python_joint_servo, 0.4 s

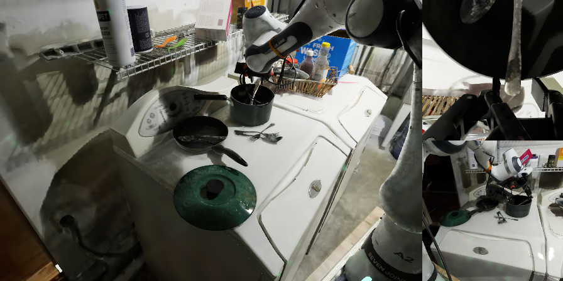R joints -15 23 0 -98 -34 139 68, 706 -255 136, 26 -44 -86, 86 51 0, 38. Camera 14 523 541, 65 -49 -58, -60 -80 1
arm.servo_j([-0.270, 0.398, -0.001, -1.706, -0.596, 2.431, 1.182])
arm.gripper.move(0.038)

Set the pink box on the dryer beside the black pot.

arm.servo_j([-0.358, 0.248, 0.072, -1.829, -0.386, 2.559, 0.942])
arm.gripper.move(0.044)
